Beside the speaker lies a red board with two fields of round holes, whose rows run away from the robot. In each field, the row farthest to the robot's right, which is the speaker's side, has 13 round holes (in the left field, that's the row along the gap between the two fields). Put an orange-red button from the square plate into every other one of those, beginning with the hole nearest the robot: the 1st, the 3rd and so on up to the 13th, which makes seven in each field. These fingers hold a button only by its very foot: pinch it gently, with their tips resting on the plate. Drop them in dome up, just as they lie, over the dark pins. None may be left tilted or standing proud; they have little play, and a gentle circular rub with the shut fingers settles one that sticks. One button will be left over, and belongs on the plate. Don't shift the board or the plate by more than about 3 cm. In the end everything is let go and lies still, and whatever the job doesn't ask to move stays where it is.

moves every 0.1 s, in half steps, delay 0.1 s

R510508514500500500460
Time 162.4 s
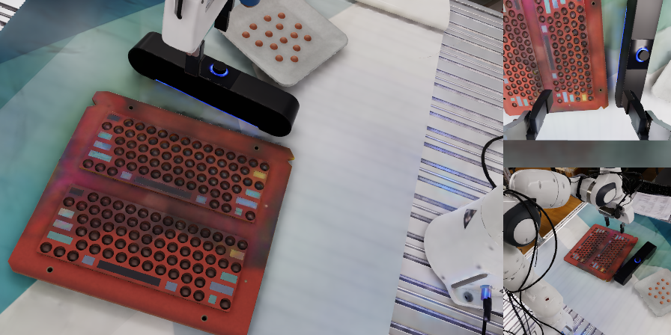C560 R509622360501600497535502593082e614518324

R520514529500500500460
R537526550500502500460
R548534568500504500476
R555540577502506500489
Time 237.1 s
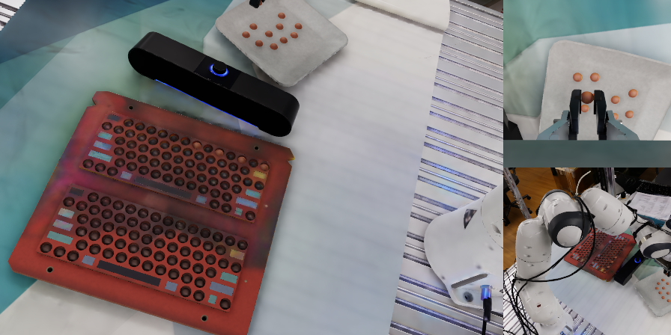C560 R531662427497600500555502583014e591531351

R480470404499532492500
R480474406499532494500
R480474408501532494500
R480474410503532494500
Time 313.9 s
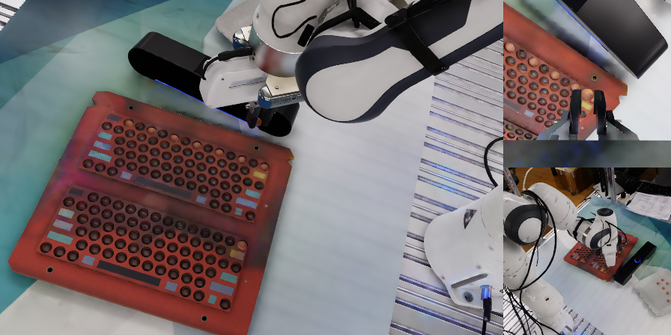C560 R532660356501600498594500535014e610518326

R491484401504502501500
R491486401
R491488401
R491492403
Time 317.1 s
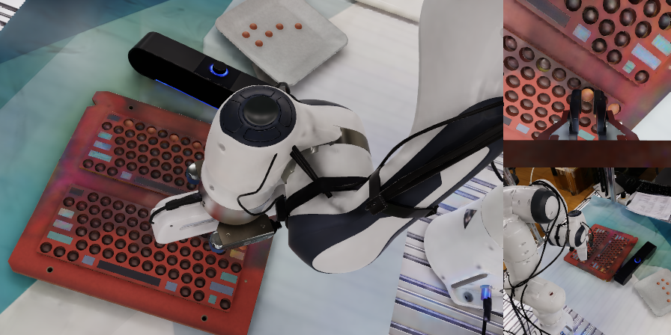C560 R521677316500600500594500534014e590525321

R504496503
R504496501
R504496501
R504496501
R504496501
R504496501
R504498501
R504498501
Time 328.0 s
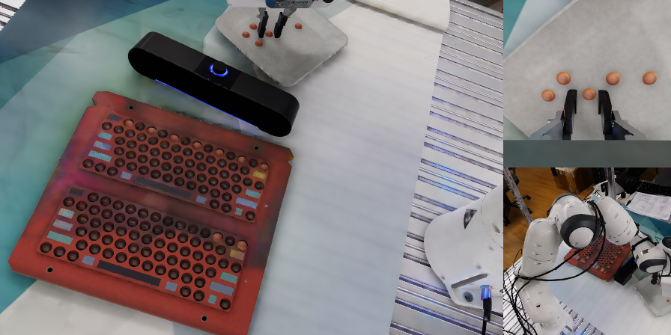C560 R542681429500600500598500519024e586538358

hold
hold
hold
hold
R502502498
hold
R502502498
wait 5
R500502498500500500486
R500502498500500500486
R498502498500500500493
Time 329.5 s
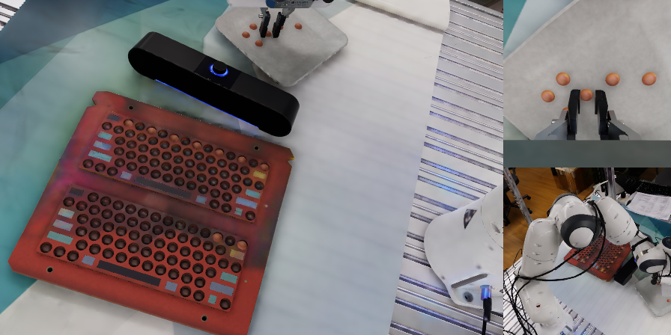C560 R542681429500600500598500519014e586538358

R499502496
R499502496
R499502496
R499502496500500500507
R499502496
R499502496
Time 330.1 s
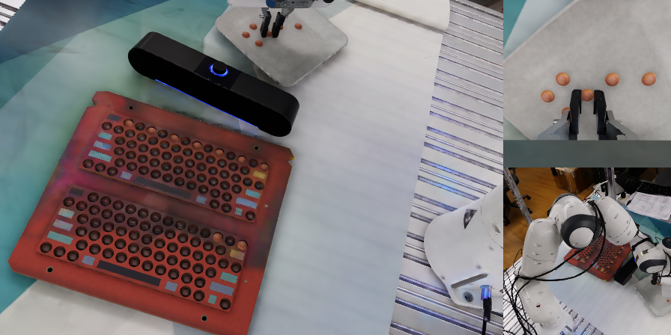C560 R542681429500600500598500519014e587538358

R499502496
R499492496
R499484496
R497454491
R496426485
R492400470
R495384455
R496386435499498496500
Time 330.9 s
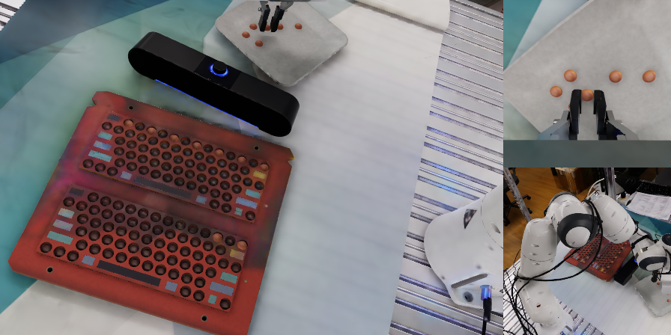C560 R540674428498600500598502520014e589535354

R496396420
R496416406
R496432398499500494500
R498450394
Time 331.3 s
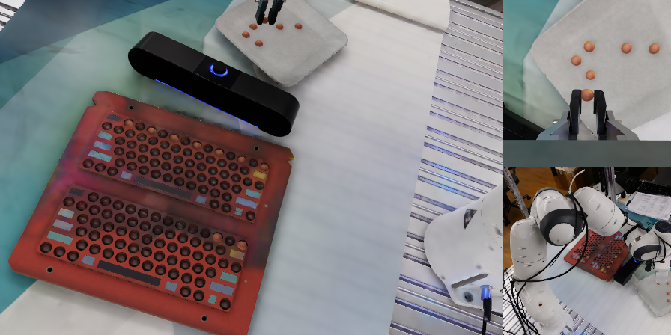C560 R536663417498600500598502522014e595528346

R496460394499500494500
R496468394
R494472396501500496500
R492474398
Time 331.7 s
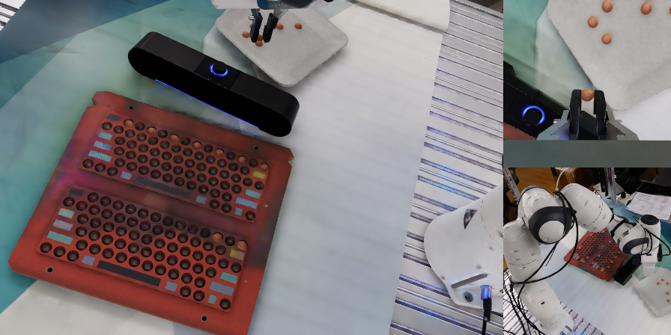C560 R533661402499600499597501523014e598524340

R489474399502500498500
R487474401
R485476403504500499500
R484476404
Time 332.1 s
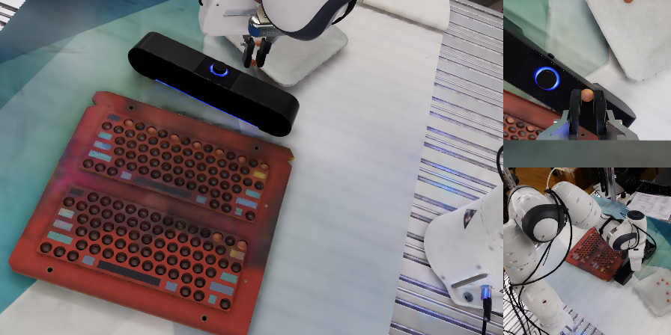C560 R530661387500600498597500525014e600522335

R484476404504500499500
R484476406504500501500
R484478406
R486478407506500501500
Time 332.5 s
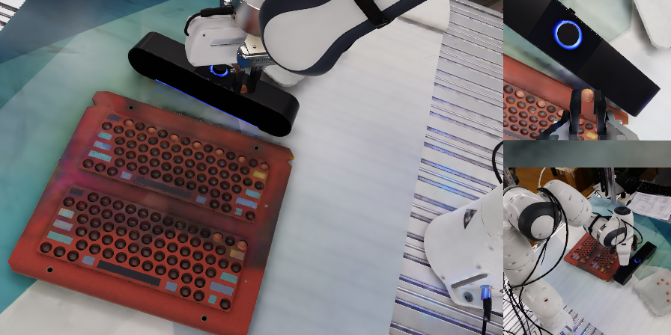C560 R526661372500600498596500527014e602521331

R486478407
R484478406506500501500
R484478408504500501500
R484478410504500501500
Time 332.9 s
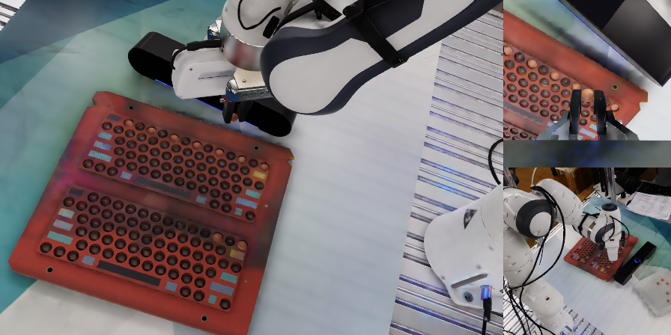C560 R522661358500600498596500528014e603520328

R482478410504500501500
R482480410
R482480410504500501500
R482486410
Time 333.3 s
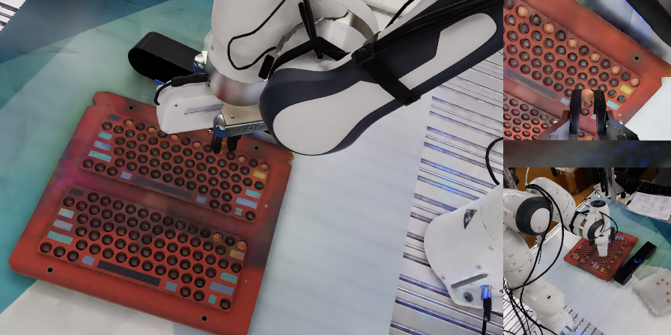C560 R519661343500600498595500530014e603520325

R481490412
R479502414506502501500
R479514416
R479534428
